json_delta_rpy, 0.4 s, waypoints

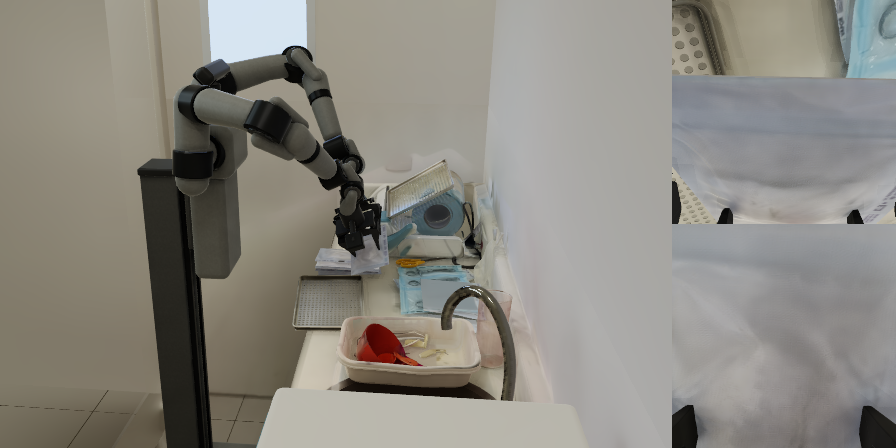R 387 -32 128, 33 25 -91, -94 0 -34, 63. L 379 21 147, 32 -27 -91, 94 -1 34, 82. Camera 463 -1760 829, -8 94 -34, 100 9 0

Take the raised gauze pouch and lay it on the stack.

{"right": {"position": {"x": 0.0, "y": 0.2, "z": 0.0}, "grip": 0.65}, "left": {"position": {"x": 3.2, "y": -3.3, "z": -9.5}, "rotation": {"roll": -0.1, "pitch": -0.3, "yaw": -0.4}, "grip": 0.92}}
